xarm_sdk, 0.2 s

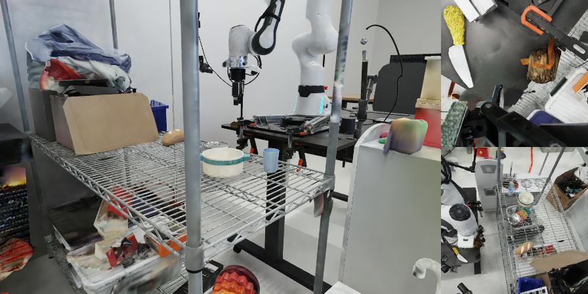R 329 -174 145, 0 1 -100, 78 62 1, 84. Camera 1252 810 293, -62 -74 -25, -77 64 0
arm.set_servo_cartesian([329.4, -174.4, 145.3, 179.6, -0.7, 128.3])
arm.set_gripper_position(844)

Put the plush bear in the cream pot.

arm.set_servo_cartesian([340.2, -165.7, 95.1, 179.8, -0.1, 118.1])
arm.set_gripper_position(850)
